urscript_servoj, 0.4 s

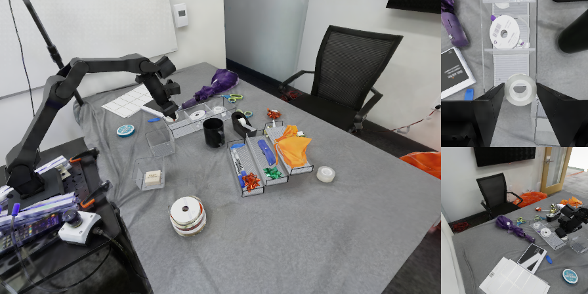R joints 6 139 125 -59 3 12, 536 47 105, 28 -3 -96, -11 -99 -1, 48. Camera 271 -740 606, 40 63 -66, 82 -58 -5
servoj([0.1057, 2.4214, 2.1730, -1.0353, 0.0576, 0.2095])
rq_move(112)

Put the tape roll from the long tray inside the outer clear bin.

servoj([0.0847, 2.3456, 2.1021, -1.0452, 0.0503, 0.1893])
rq_move(144)
